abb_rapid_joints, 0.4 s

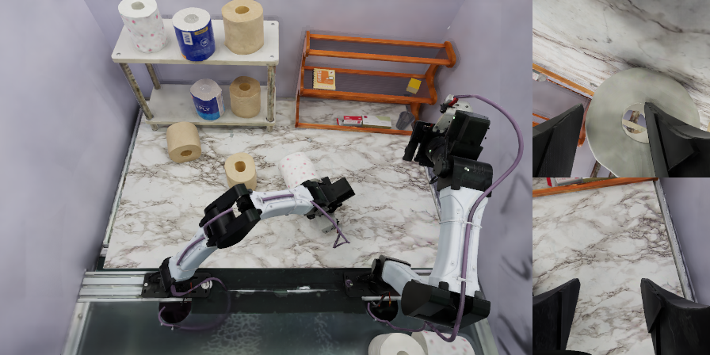R joints -16 62 78 -51 -2 -1, 287 -378 303, 78 -19 -59, -24 -97 0, 64. L joints -66 130 100 -36 -25 94, 309 -130 55, 54 -17 -83, -31 87 -38, 64. Camera -159 39 958, 49 -1 -87, -1 -100 0
T_ROB_R: MoveAbsJ [-16.1,62.3,77.8,-51.3,-1.9,-1.0], vmax, fine, tool0;
T_ROB_R: g_MoveTo 64.3;
T_ROB_L: MoveAbsJ [-66.0,130.4,100.0,-35.6,-24.9,94.1], vmax, fine, tool0;
T_ROB_L: g_MoveTo 63.5;

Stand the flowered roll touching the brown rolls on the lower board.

T_ROB_R: g_MoveTo 63.8;
T_ROB_L: MoveAbsJ [-65.4,131.0,102.2,-35.8,-24.9,93.6], vmax, fine, tool0;
T_ROB_L: g_MoveTo 60.2;
